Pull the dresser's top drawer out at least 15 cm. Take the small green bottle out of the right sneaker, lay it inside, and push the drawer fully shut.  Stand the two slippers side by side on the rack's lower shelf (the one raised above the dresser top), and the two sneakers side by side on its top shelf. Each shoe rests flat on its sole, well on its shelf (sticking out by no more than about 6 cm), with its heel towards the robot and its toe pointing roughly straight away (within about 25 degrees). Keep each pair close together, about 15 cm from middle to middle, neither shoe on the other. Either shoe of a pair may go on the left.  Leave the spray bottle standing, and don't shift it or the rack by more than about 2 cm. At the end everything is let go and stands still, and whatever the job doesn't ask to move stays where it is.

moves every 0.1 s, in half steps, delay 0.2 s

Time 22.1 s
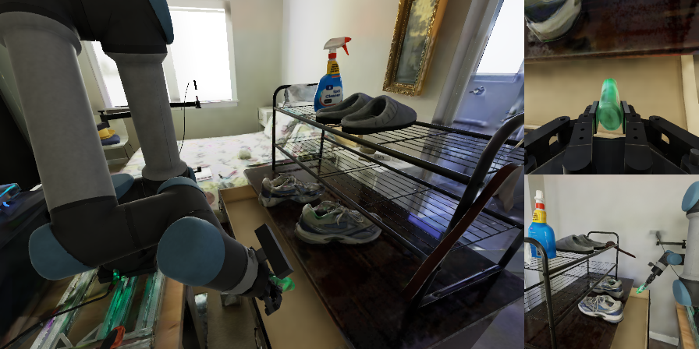C526 R506611331540581542541526413024

R482522501494496491490
R492510501
R496506502
R499502502
R510508500498502499490
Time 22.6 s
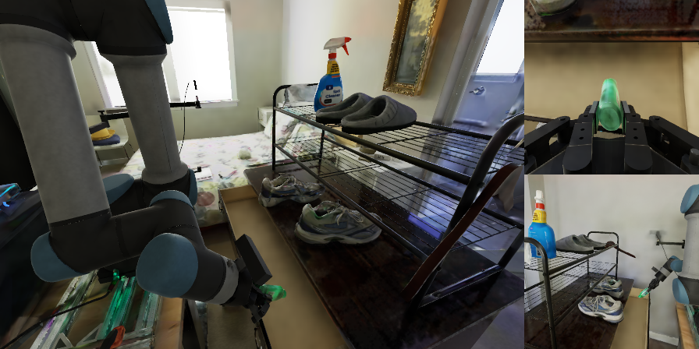C526 R501617331544580540546518413024

R522512501498504496490
R532518501496506495490
R539520501495508494490
R543522502493508493490
R545524503493508493490
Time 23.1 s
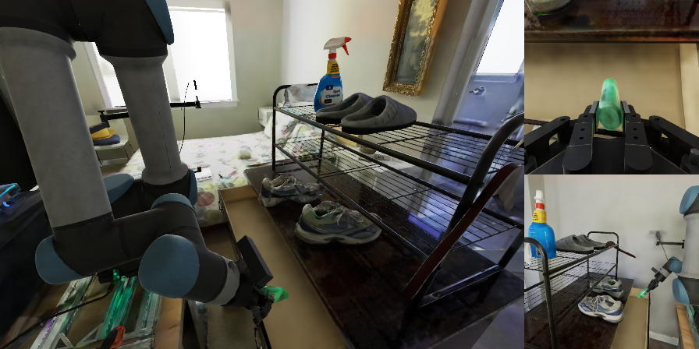C526 R503619331546580538545516412024

R545524503493508493490
R542522503493508493490
R541524505495508494490
R541526505494506495490
R541528505495506496490
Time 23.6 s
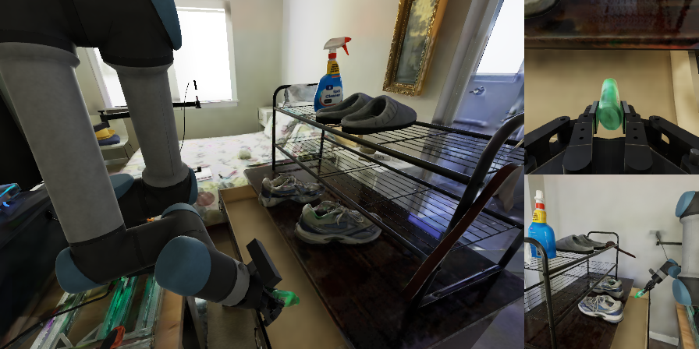C526 R509622331551579533542511410024

R541530505494506498490
R542530503494506498490
R540530502491506499490
R542530501491506499490
R539528501491506499490
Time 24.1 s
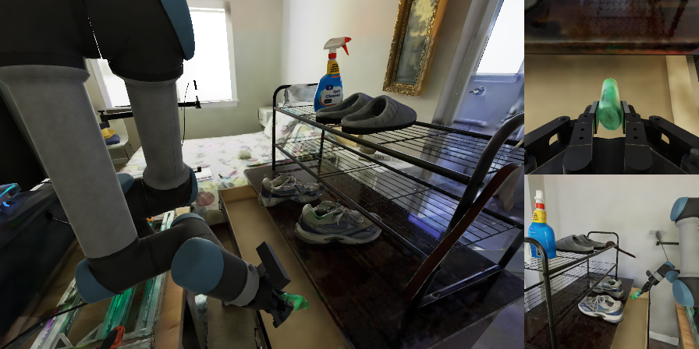C526 R515626332554579529538507408024

R534532500492506501490
R532536501492506504490
R527540500491504509490
R524542500493504510490
R523540499492504511490
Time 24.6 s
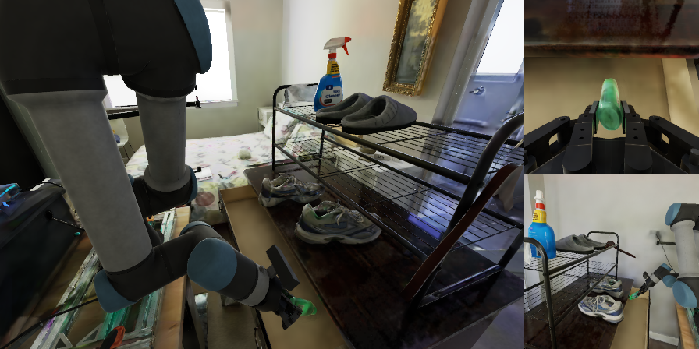C526 R520631332554581524535503407024

R520538500493502510490
R520534500493502510490
R518532499493502510490
R517528500494502508490
R510526500494502508490
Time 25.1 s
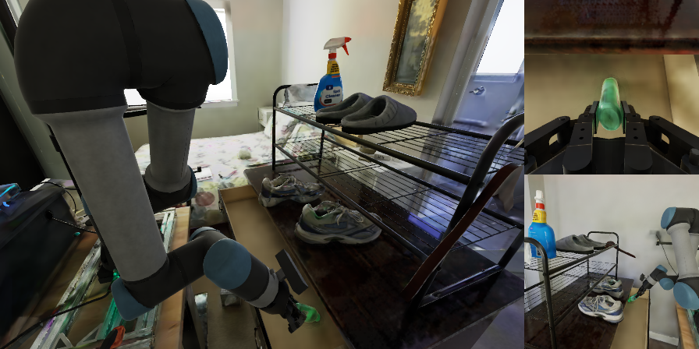C526 R523637332551584520534502406024

R506524499496502509490
R501524498495500511490
R498522499495500511490
R497520498496500509490
R496520499496500509490
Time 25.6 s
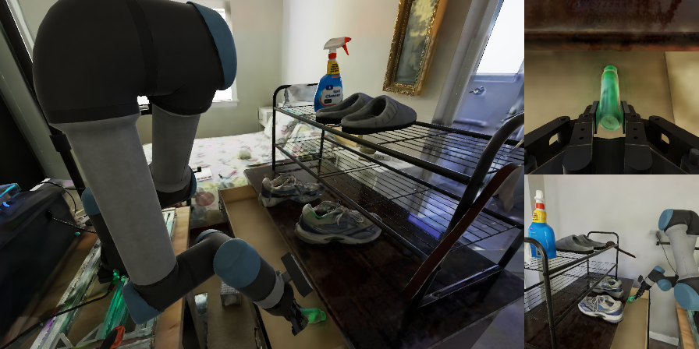C526 R524640331547587517533500406024

R496518499499500509490
R498516499499500509490
R498514499499500509490
R498514499497500508490
R497512500498500506490
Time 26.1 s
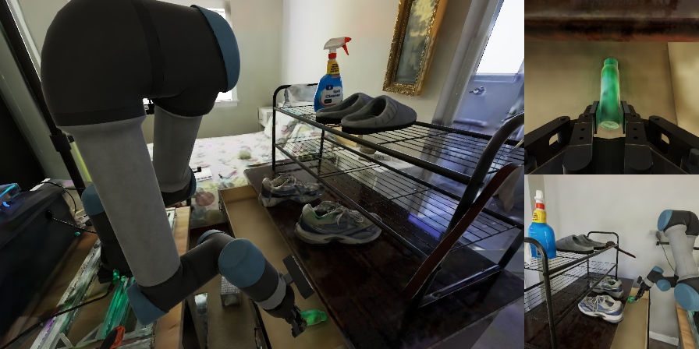C526 R523643331544589515533500405024

R497512500498500506490
R497512500498500506490
R499512502498500506490
R499512502498500506490
R499512502498500506490
